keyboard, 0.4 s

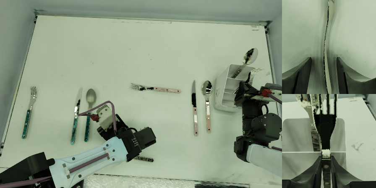R 380 634 222, 16 7 98, 99 0 -16, 12. L -107 730 66, -42 74 52, 77 0 63, 37. Camera 749, -1 96 28, 100 1 0

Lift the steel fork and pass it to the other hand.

R> x12 L> a1 r2 x1
